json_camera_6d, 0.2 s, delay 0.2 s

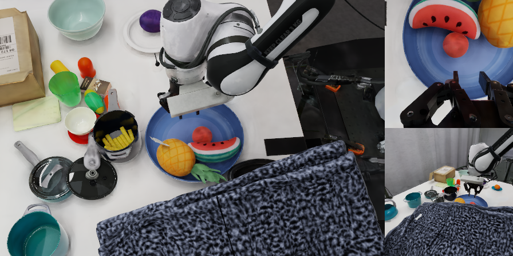R -10 -39 1017, 2 51 86, -96 25 -13, 40. Camera 943, -1 -50 -86
{"arm": {"position": [-0.010, -0.039, 1.017], "rotation": [0.282, 0.821, -0.497, -0.959, 0.253, -0.127], "gripper": 0.040}}

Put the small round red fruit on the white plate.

{"arm": {"position": [0.023, 0.002, 1.016], "rotation": [-0.019, 0.864, -0.503, -1.000, -0.013, 0.015], "gripper": 0.076}}
